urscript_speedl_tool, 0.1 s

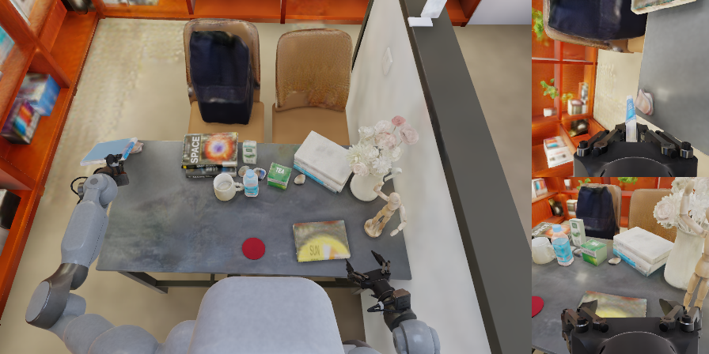R 291 1061 255, -22 55 80, 96 0 27, 89. L -561 1125 656, -13 60 79, 10 80 -59, 15. Camera 1296, 0 89 45, 100 0 0

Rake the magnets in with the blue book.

speedl(in_tool([0.000, 0.000, 0.000, 0.00, 0.00, 0.00]), a=5) # right
rq_move(0) # right
speedl(in_tool([0.001, -0.079, 0.062, -0.09, 0.01, -0.02]), a=5) # left
rq_move(255) # left
